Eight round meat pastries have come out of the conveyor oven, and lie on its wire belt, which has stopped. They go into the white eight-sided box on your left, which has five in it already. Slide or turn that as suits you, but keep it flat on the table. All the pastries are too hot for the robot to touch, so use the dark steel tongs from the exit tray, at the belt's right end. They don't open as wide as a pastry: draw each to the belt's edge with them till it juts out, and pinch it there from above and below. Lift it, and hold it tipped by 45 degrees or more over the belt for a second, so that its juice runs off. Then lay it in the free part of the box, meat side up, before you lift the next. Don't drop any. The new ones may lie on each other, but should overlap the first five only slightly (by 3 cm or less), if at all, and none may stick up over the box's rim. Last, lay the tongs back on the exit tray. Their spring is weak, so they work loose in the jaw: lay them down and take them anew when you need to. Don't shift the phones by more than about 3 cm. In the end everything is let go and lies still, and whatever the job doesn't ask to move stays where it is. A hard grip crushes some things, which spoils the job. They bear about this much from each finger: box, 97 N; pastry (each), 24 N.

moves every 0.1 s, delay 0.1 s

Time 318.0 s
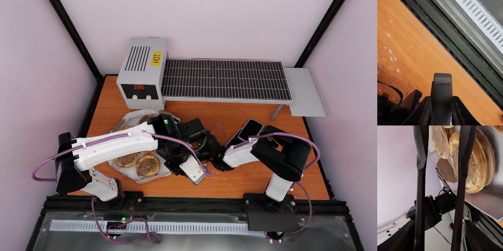C559 R472685319405531489532591473039 L495672302524593474432497427017

R514481494500503500490 L516483490498498498500
R512481496500502501490 L514484491498498498500
R508489498500502501492 L509489495
R507496499 L507493497
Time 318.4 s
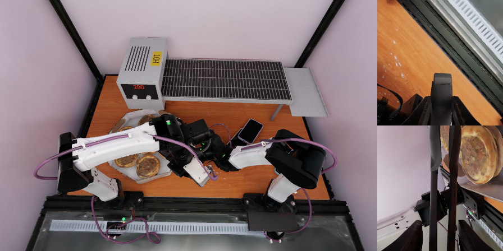C559 R474679317405529491531591474028 L499668300525593474433498426017

R506499500 L505496497
R506499500 L505496497
R505498500 L505496497
R505498500 L505496497
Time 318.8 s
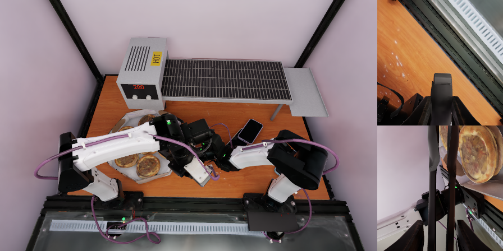C559 R475679317405530491531591474027 L499668300525593475434498425017

R504497500 L504496497
R503496501 L503497497
R501498501 L501498497
L501499497
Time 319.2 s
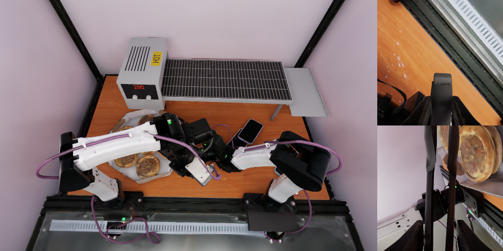C559 R476679317405530492531591473027 L500667300526593475434498425017

L500500497
L500500497
L500500497
L500500497
L500500497
L500500498
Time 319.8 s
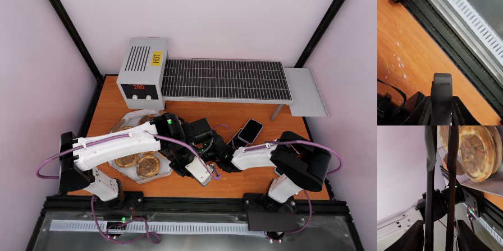C559 R476679317405530491531591472027 L500667300526593474434498425017

L500500498
hold
hold
hold
hold
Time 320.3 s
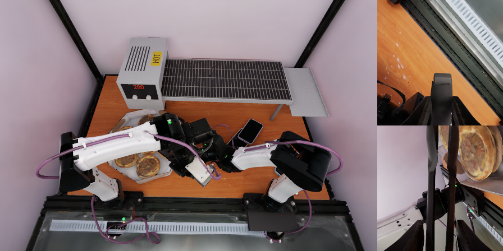C559 R476679316405529491531591472027 L500667299526593474434497425017

hold
hold
hold
hold
